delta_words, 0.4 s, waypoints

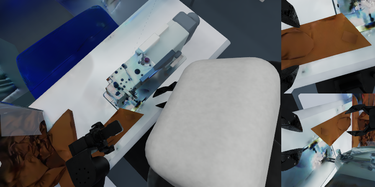R 76 815 141, -78 57 -25, -30 0 95, 39. L -156 838 -28, 15 98 8, 49 -1 -87, 88. Camera 872, 0 98 21, 100 0 0

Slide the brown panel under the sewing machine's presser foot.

R right 0 tipaway 0 open 1 L right 26 up 17 away 33 tipaway 12 ccw 10 tipright 15 close 7
